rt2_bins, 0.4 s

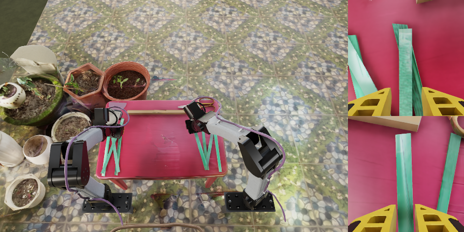R 349 -83 55, 39 10 -92, 21 -98 -2, 13. L 347 305 30, 46 -10 -88, -22 -98 0, 26. Camera -92 9 995, 47 1 -88, -1 -100 -1

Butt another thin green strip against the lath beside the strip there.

0 127 164 129 131 129 116 255 128 128 126 128 130 128 188
